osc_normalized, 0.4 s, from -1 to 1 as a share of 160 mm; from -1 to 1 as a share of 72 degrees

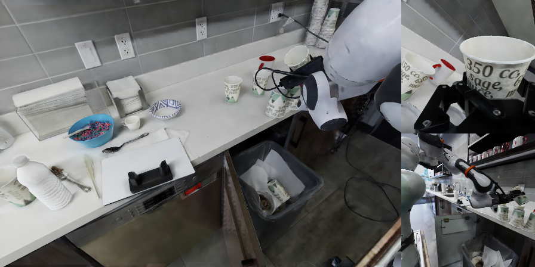R 637 -237 212, 82 -56 15, -52 -58 63, 74. Camera 173 502 538, 66 -36 -66, -52 -85 -6

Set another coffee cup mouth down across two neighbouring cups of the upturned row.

[0.004, -0.001, -0.001, -0.474, 0.309, -0.120, -0.71]
